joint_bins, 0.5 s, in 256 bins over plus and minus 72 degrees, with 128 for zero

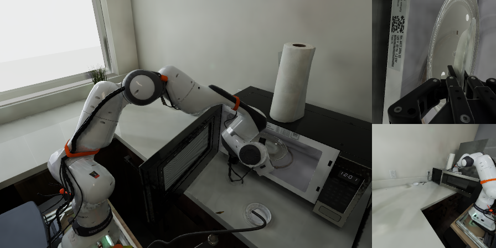R joints 13 35 -43 -108 109 130 -29, 719 -218 92, 78 27 -56, 54 17 83, 11. Camera -76 -587 751, 56 64 -53, 75 -66 0

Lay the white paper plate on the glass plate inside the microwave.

127 128 129 128 127 128 128 34
